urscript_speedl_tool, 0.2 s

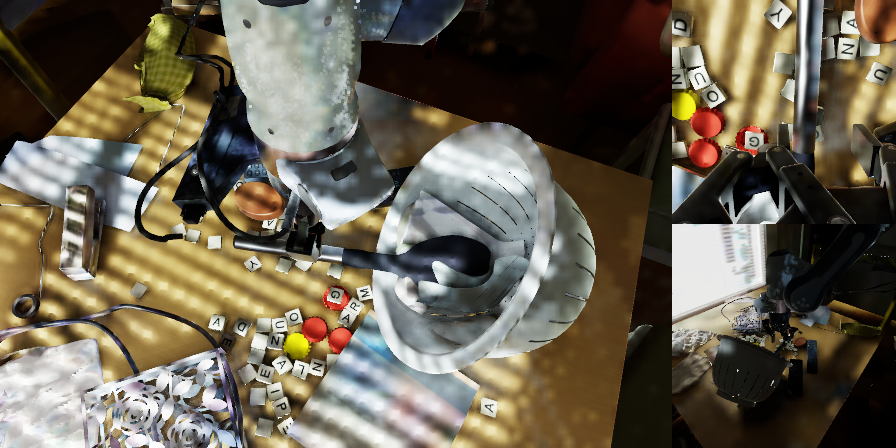R -30 479 230, 0 100 -2, 19 2 98, 50. Camera 554, -1 89 45, 100 1 0

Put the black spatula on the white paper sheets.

speedl(in_tool([0.006, 0.004, 0.001, 0.00, 0.00, 0.00]), a=5)
rq_move(110)
